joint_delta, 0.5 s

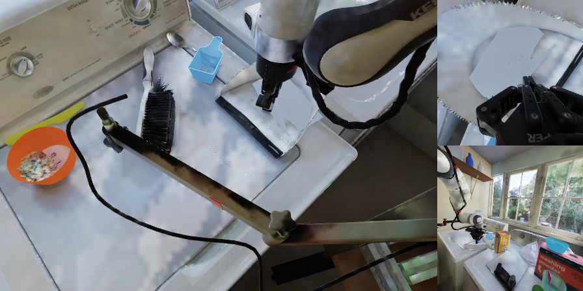R joints 17 17 25 -131 -15 144 3, 357 -376 26, -3 3 -100, 63 77 0, 2. Camera 566 -62 533, -13 -44 -89, -96 28 0

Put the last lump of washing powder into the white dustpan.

R479473519471518520490498
